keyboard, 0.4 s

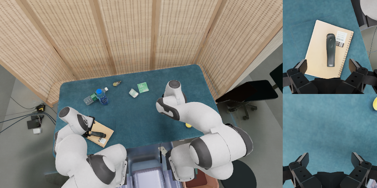R 178 1089 468, 0 100 0, 40 0 -91, 85. L -387 1099 295, 17 98 -3, -17 0 -99, 84. Camera 1250, -2 88 47, 100 2 0

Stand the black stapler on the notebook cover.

esc
